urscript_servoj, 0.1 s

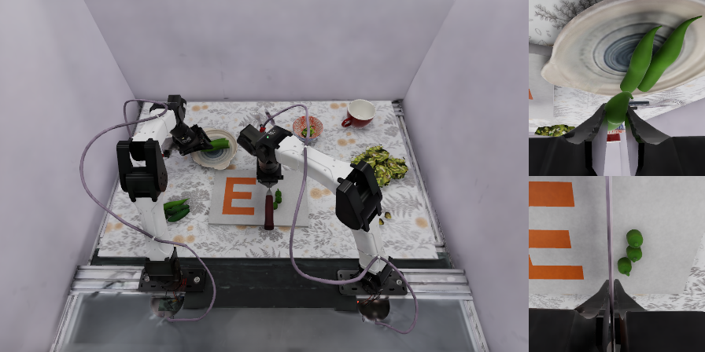R joints 49 118 107 -68 13 48, 285 8 117, 31 -1 -95, 0 -100 1, 2. L joints 0 123 102 -60 15 -111, 464 235 81, 16 -26 -95, 93 36 5, 16. Camera -198 2 934, 53 2 -85, 2 -100 -2
servoj([0.8557, 2.0601, 1.8717, -1.1841, 0.2340, 0.8388]) # right
rq_move(249) # right
servoj([0.0050, 2.1490, 1.7834, -1.0493, 0.2628, -1.9371]) # left
rq_move(211) # left

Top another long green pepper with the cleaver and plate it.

servoj([0.8559, 2.0669, 1.8742, -1.1815, 0.2345, 0.8423]) # right
rq_move(255) # right
servoj([0.0104, 2.1968, 1.7837, -1.0074, 0.2483, -1.9258]) # left
rq_move(255) # left
